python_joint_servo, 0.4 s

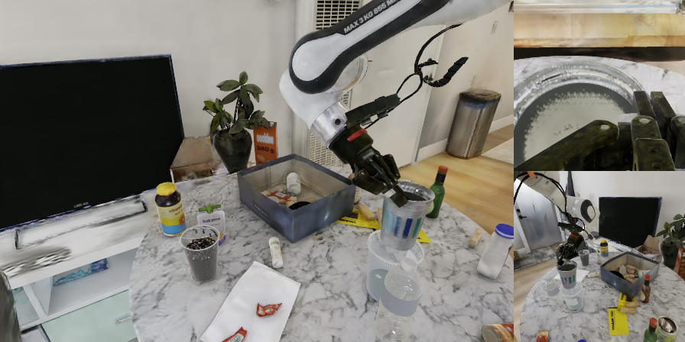R joints -4 32 13 -92 2 70 11, 429 87 280, -82 0 -57, 1 100 -1, 6. Camera 267 612 584, 65 -61 -44, -69 -72 -2
arm.servo_j([-0.065, 0.550, 0.233, -1.604, 0.041, 1.224, 0.190])
arm.gripper.move(0.006)

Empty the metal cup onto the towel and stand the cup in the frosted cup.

arm.servo_j([-0.060, 0.606, 0.227, -1.614, 0.027, 1.287, 0.183])
arm.gripper.move(0.000)
